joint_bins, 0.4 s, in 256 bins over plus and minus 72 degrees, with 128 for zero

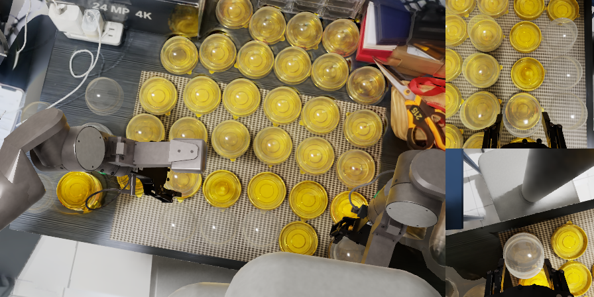R joints 41 57 -81 -124 -25 -6 80, 163 -149 49, -24 9 -97, 34 94 0, 59. L joints -11 67 46 -118 -8 26 -50, 264 160 50, 1 -50 -87, -100 0 0, 60. Camera 93 69 1116, 20 1 -98, 6 -100 0

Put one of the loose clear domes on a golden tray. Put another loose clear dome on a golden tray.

135 128 121 128 130 130 125 208 128 128 128 128 128 128 128 210
